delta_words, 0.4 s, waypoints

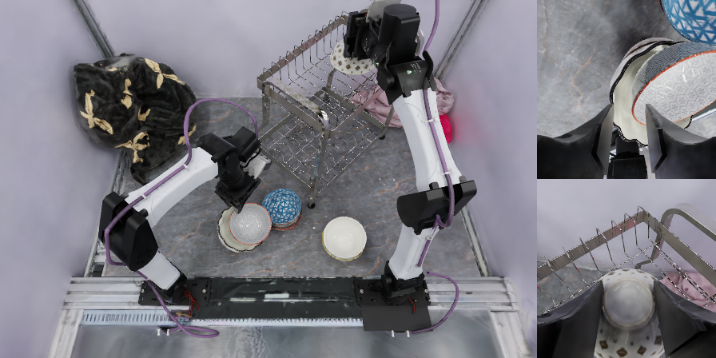R 205 512 698, -17 17 97, 99 1 17, 51. L -119 808 381, 13 99 5, 76 -7 -65, 31. Camera 954, -3 87 50, 100 3 0

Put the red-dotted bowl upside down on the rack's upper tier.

R left 2 down 26 away 7 tipnear 2 tipright 1 close 41 L left 1 down 7 near 5 tipnear 1 open 1
